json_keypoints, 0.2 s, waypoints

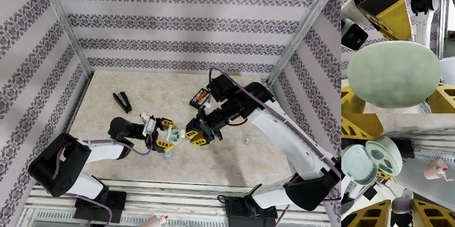R 151 -36 308, -27 70 -67, -34 -72 -61, 20. L 176 19 264, -19 -97 13, -98 18 -7, 58. Camera -122 17 837, 57 2 -82, 5 -100 1
{"right": {"points": [183.3, -119.0, 387.7, 157.3, -21.4, 319.8, 143.8, -49.7, 295.8]}, "left": {"points": [198.6, 135.7, 249.0, 137.9, 25.9, 261.8, 214.1, 11.9, 266.9]}}

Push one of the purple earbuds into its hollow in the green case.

{"right": {"points": [189.4, -100.3, 392.7, 164.2, -5.3, 321.4, 147.1, -31.7, 301.9]}, "left": {"points": [192.0, 137.5, 242.5, 135.5, 26.7, 256.1, 205.1, 13.9, 257.0]}}
